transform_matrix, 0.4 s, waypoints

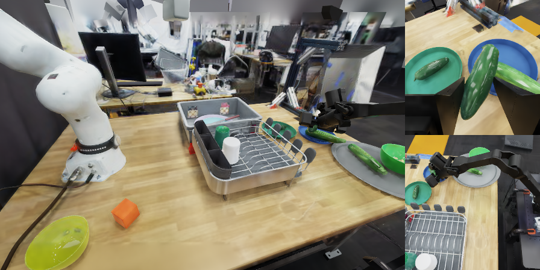R 612 -151 96, 66 -33 -68, -52 -85 -8, 41. Camera 113 576 493, 79 -25 -56, -29 -96 2
matrix: 0.547 -0.521 0.655 0.612 -0.408 -0.849 -0.334 -0.151 0.731 -0.085 -0.677 0.096; gripper: 0.041

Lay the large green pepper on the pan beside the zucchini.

matrix: 0.671 -0.292 0.681 0.467 -0.223 -0.956 -0.190 -0.209 0.707 -0.025 -0.707 0.111; gripper: 0.036
